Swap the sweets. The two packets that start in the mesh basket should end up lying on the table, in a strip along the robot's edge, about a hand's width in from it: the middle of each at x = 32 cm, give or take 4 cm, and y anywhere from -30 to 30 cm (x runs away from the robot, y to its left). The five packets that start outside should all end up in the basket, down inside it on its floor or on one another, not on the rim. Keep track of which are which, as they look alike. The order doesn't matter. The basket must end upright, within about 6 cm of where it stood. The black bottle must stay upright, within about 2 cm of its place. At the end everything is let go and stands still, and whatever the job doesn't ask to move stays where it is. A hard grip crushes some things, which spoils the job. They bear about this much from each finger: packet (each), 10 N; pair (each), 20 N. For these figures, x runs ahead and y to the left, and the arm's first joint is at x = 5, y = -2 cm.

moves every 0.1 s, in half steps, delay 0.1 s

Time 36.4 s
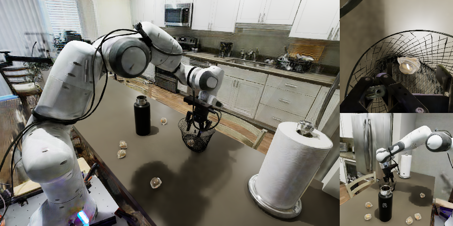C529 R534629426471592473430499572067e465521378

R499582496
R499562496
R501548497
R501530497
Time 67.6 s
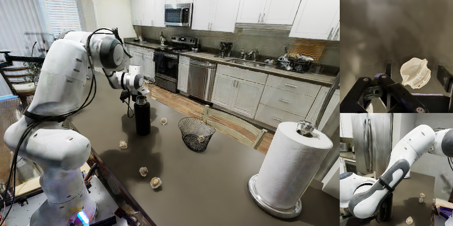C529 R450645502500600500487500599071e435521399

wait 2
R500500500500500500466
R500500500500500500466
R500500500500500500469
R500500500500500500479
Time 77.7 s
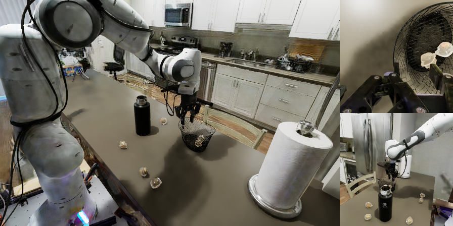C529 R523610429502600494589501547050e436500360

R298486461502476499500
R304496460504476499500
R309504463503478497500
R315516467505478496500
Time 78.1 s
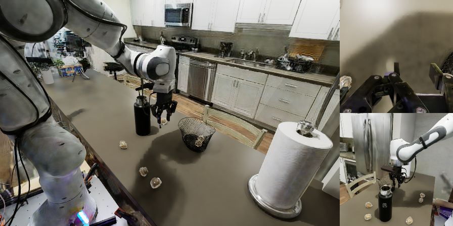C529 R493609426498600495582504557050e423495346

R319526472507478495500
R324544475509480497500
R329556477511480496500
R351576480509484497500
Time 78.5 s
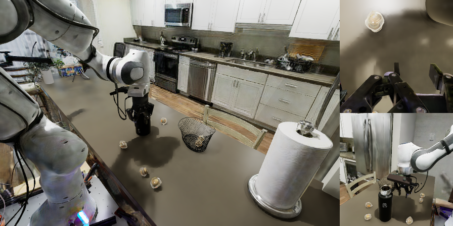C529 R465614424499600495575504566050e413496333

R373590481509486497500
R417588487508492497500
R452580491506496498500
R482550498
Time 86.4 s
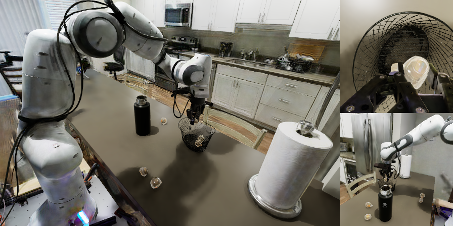C529 R538616439499600499569501572038e448507373

R496496499
R496498499
R495498498
R495498498
R495498498
R495498498
R497498497
R497498497
R497498497
R495498498
R495498498
R495500498
R497500499
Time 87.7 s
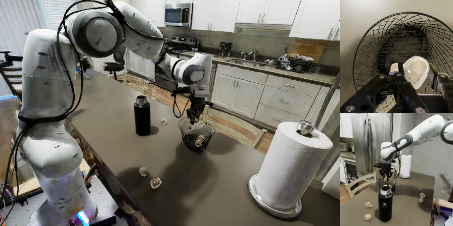C529 R538616439499600500569501573038e448507372

hold
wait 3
R503518501
R503538501
R503572501
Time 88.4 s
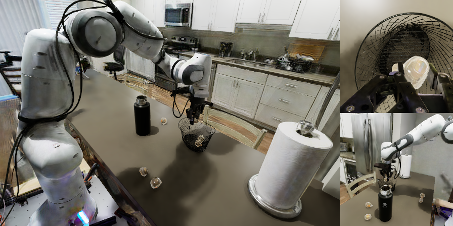C529 R537616439499600499569501573038e447507372

R506600504
R511616507
R514620510
R515606512
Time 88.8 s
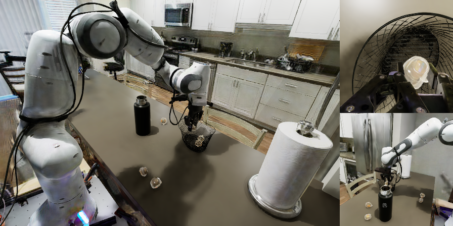C529 R535628437498600499569502572038e449509375

R515590514
R514570516
R514556516
R513538514
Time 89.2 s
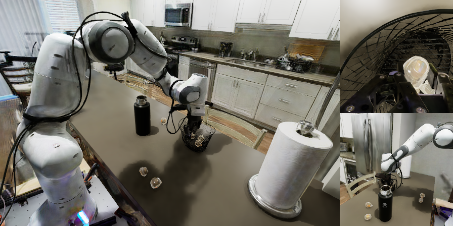C529 R535640437498600498569503572038e453513379

R513526514
R515518512
R513514514
R513512512
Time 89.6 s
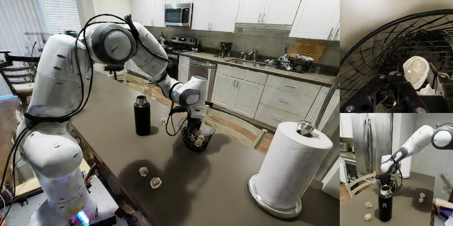C529 R535642437498600498569503572038e453514380

R513512512
R512512511
R511510507
R508506506
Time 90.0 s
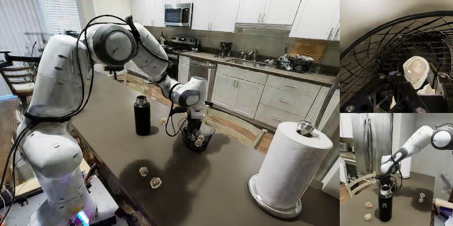C529 R536643438499600499569501572038e454514380

R508502504
R504498505
R501498504
hold
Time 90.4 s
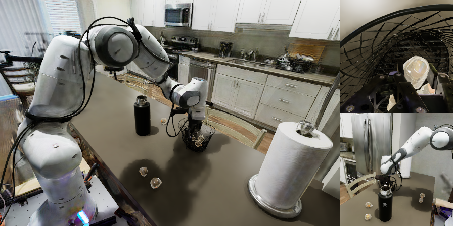C529 R537644439500600500569500573038e455515380

hold
hold
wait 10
R497498497500502500517
R497498497500502500517
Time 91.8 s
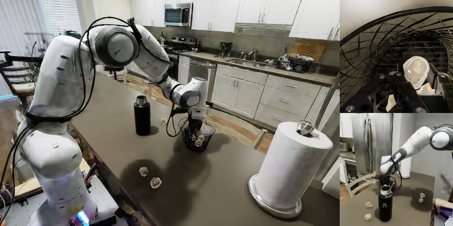C529 R537644439500600500569500573040e455515381

R499498496500502500514
R499498496500502500505
R499476496
R499456496
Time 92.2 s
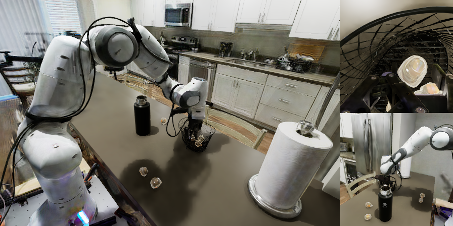C529 R537644439500600500569500573055e455515380

R499410496
R499372498
R499360503
R499366504
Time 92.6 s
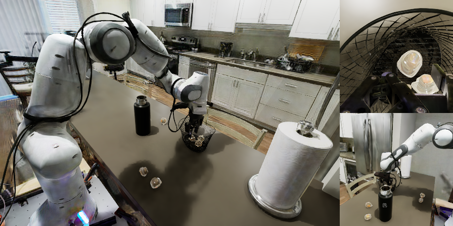C529 R538634440498600501569500572055e453512378

R502386531496500495500
R506404559494500494500
R494424593488498489500
R483440616485498486500
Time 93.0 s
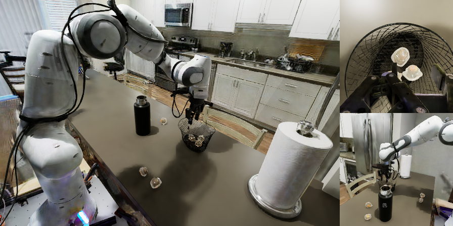C529 R537616445498600502569499572055e448509375

R465466624483498483500
R455488626481498481500
R443510615480498479500
R438522607479498478500
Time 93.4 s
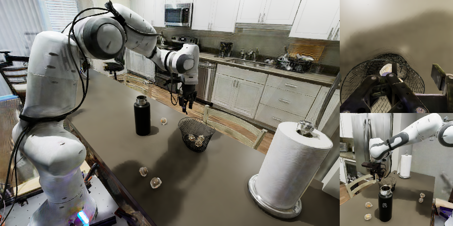C529 R528610463504600497567500574055e445511381

R430530597479498476500
R425534588481498475500
R417540578481498477500
R412542571483498476500
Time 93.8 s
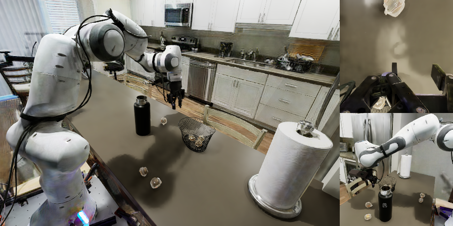C529 R514614478513598488566501575055e441514389

R407546562483498476500
R403548555483498476500
R396550543484498478500
R391552534484498478500
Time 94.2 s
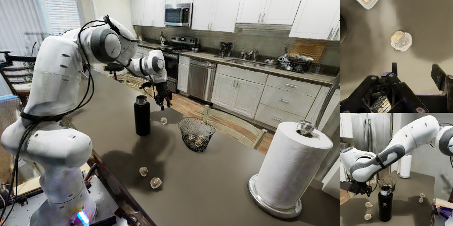C529 R496622486522596480565501576055e435518396

R391548515486498479500
R391546498489498481500
R411534480493498486500
R431520467496500489500
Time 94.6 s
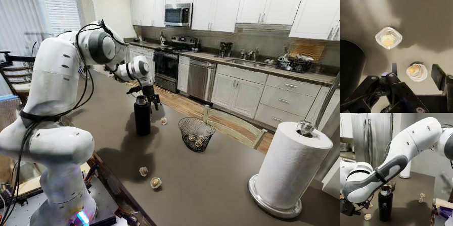C529 R477630489528592474564502577055e428520400

R466506470499500492500
R490494478502500493500
R502486487504498492500
R506486494504498494500
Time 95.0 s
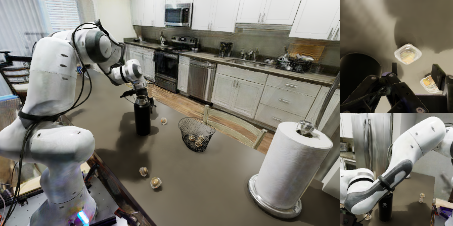C529 R470633485530591471565503576055e425519400

R505488496504498494500
R506490498504498494500
R504492499504496494500
R501496502
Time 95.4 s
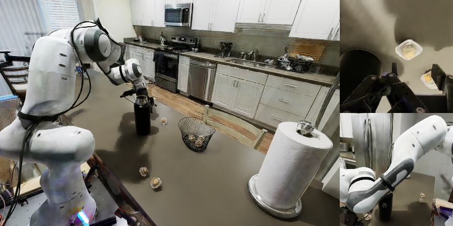C529 R471632485532590471565502576055e424518399

hold
hold
hold
hold
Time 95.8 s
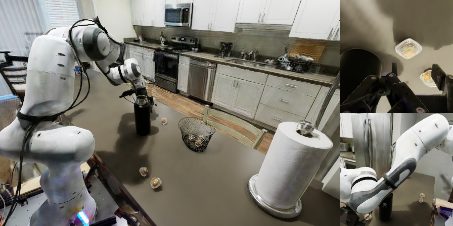C529 R471631484533590473564500577055e424517397

hold
hold
R497520497498502501519
R495538493498502501519
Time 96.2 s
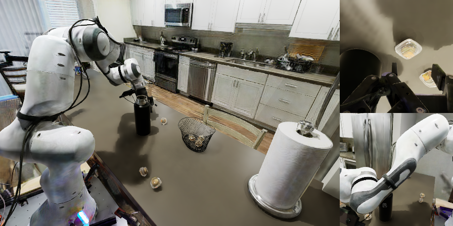C529 R471631484533590473564500577057e424517397

R495558491500500500517
R498574494500500500507
R501570497
R504562501
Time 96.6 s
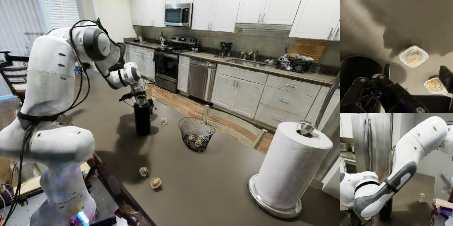C529 R470638483533591473564500577075e424518398

R506542504
R506526506
R507514508
R507508508
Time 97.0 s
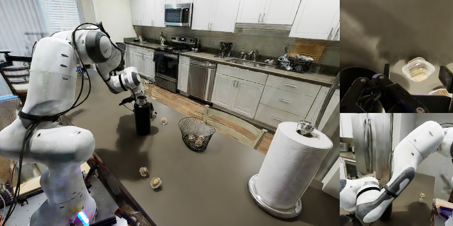C529 R469643482533591473564500577075e424520400

R507506508
R507506508
R505504507
R502502506
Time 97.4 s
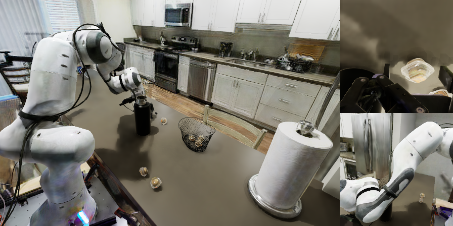C529 R470644482533591473564500577075e425520401

hold
hold
hold
hold
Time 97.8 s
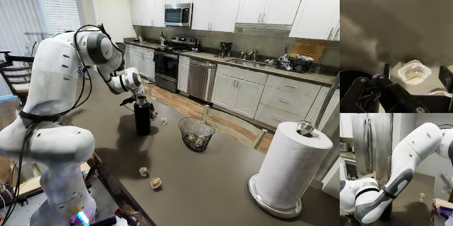C529 R470644483533591473564500577075e425521401

hold
R499498496
R499498496
R499498496
R499498496
R499498496
R499498496
R499498496
R499498496
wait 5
R500498500501500502466
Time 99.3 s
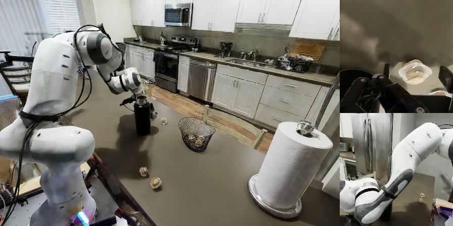C529 R470644483533590473564500577075e425521401

R500498500501500502466
R500498500501500502469
R500498500501500502479
R500498500501500502489
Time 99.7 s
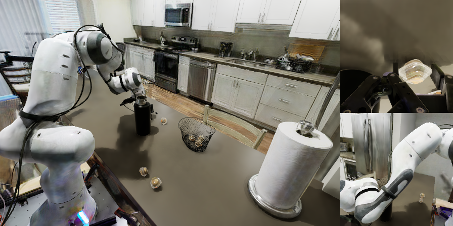C529 R470644483533590473564500577047e425521401

hold
R511482507
R522468514
R547438520498494507500
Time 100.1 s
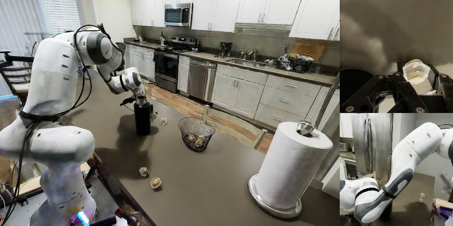C529 R471643483533590473564499577041e425521401

R567416523497488510500
R588406516495478517500
R599404506495472523500
R604416489495464527500
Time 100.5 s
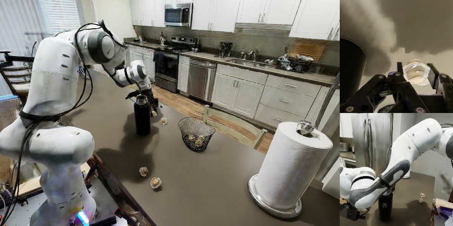C529 R482631486532591474559502581041e428519399

R602428477496458531500
R596442464495452534500
R591452458495448535500
R584460449497444535500
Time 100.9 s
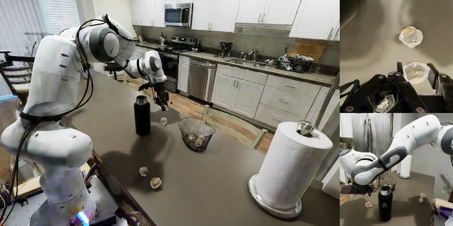C529 R500619482525594477540511591041e435516394

R582466444500444536500
R578472437502442535500
R573476430504440535500
R568482423505440532500
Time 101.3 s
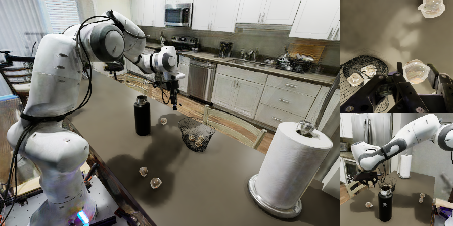C529 R515613472515597482511517598041e442514388

R564488416505438532500
R557494408507438532500
R552498401509440531500
R543504392511442530500
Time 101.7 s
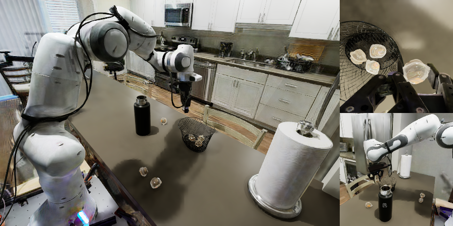C529 R528611459505599486478515596041e448512381

R536508384512444528500
R517514378512450523500
R501518377513456519500
R483518398511470513500
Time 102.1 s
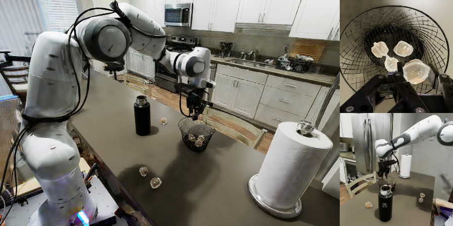C529 R536612440495599490452506587041e451510374

R472518421509480507500
R472514457509490501500
R478510485508494499500
R487506500508496497500
